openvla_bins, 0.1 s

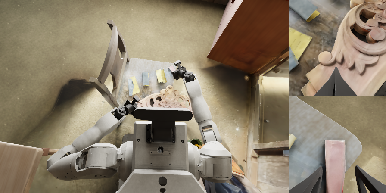R 244 -204 1404, -33 -35 88, 87 -46 15, 53. L -55 55 1283, 50 -26 82, 71 67 -22, 0. Camera 1290, -1 -31 -95

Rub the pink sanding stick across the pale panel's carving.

128 128 128 128 128 128 154 128 128 128 128 128 128 0
